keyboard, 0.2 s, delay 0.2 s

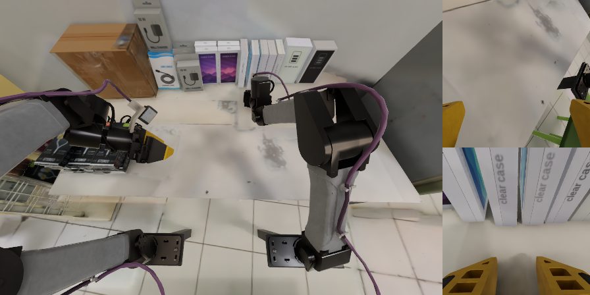R 140 499 510, 6 47 88, 100 -2 -5, 30. L -170 375 187, 77 63 14, 58 -58 -57, 92. Camera 525, -1 90 43, 100 2 0

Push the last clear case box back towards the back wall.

R> a1 r28 s21 k1 z46
